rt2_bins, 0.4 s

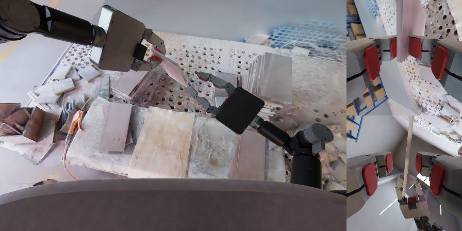R 517 -84 274, 66 75 0, -66 58 -47, 54. L 571 51 365, 54 -48 -69, -52 46 -72, 13. Base. Camera 79 -3 805, 47 1 -88, 0 -100 -1

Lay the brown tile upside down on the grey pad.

0 128 128 128 128 128 128 133 128 128 128 128 128 128 226 128 128 128
